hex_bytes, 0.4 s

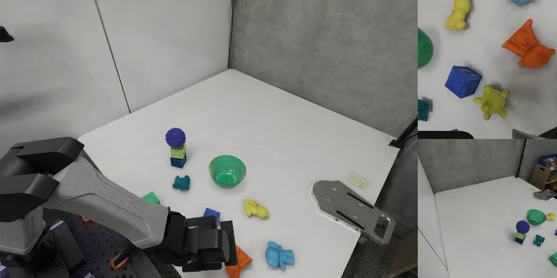R -38 629 232, 30 85 43, 11 41 -90, 73. Camera 741, 1 69 73, 100 -1 0

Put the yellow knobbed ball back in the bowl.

7EF82488181B80282F000
